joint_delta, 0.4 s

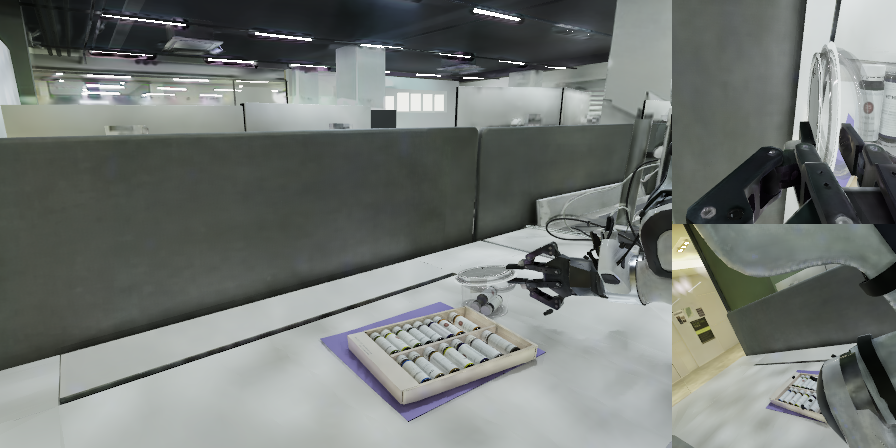R joints -35 46 -5 -123 128 105 101, 582 -256 100, 97 17 -19, -19 -3 -98, 21. Camera 145 492 404, 81 -54 -23, -56 -83 -2

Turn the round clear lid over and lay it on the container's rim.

R498440488451473530517501
